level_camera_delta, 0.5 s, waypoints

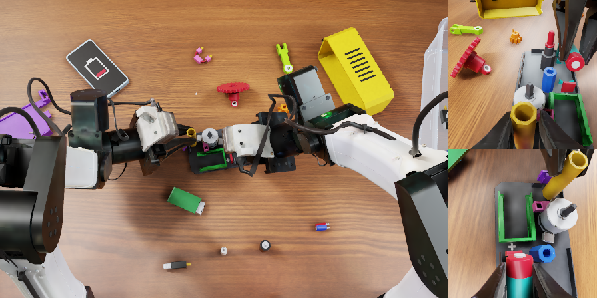R 46 857 277, -64 76 5, -14 -18 97, 18. L -53 855 306, 89 35 29, 31 0 -95, 16. Camera 906, 1 95 31, 100 -1 0

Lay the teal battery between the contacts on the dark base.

R498500500503500504482 L496510494494497502484
